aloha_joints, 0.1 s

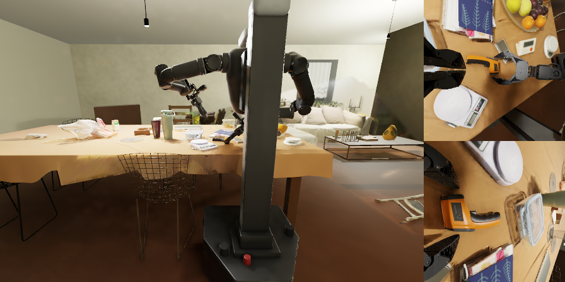R joints -29 -32 79 -115 -36 37 -16, 282 123 16, 36 67 -65, 91 -42 6, 91. L joints -12 76 -18 -110 17 0 -84, 325 278 198, -21 -53 -82, -93 37 0, 0. Camera -1075 246 355, 97 -1 -24, -1 -100 0
[-0.207, 1.333, -0.322, -1.918, 0.304, -0.004, -1.466, 0.00, -0.498, -0.566, 1.385, -2.016, -0.632, 0.652, -0.279, 0.98]

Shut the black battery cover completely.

[-0.207, 1.333, -0.322, -1.918, 0.304, -0.004, -1.466, 0.00, -0.498, -0.572, 1.384, -2.023, -0.634, 0.653, -0.281, 0.97]
